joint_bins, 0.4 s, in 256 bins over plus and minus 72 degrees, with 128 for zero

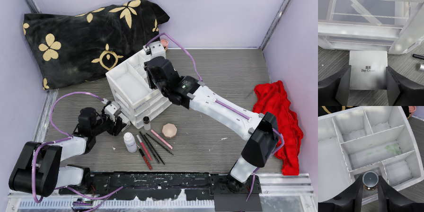R joints 50 95 89 -24 27 13, 356 19 277, 84 32 -44, 37 -93 1, 21. L joints -11 74 13 30 29 17, 276 174 48, 64 -63 -44, -70 -71 0, 49. Camera -174 -10 966, 49 1 -87, -1 -100 -1

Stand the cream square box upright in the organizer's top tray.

128 128 128 128 128 128 0 128 128 128 128 128 128 19
